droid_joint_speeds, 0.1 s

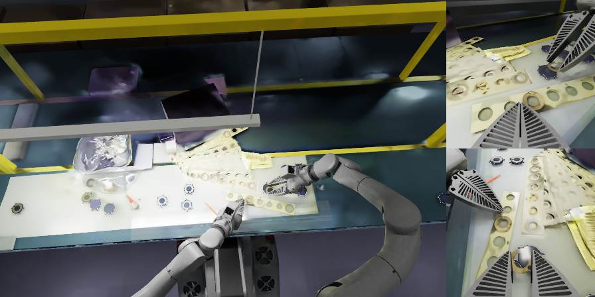R joints 16 -61 -134 -85 53 1 47, 523 -210 45, 9 57 -82, 99 -15 0, 33. L joints 83 29 40 -127 -38 49 25, 484 -77 19, 67 -47 -57, -57 -82 0, 0. Camera 36 36 1301, 49 -3 -87, -7 -100 0

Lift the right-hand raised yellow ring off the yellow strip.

[0.08, -0.12, -0.03, -0.21, 0.10, -0.27, -0.23, 0.76, 0.00, 0.00, 0.00, 0.00, 0.00, 0.00, 0.00, 1.00]
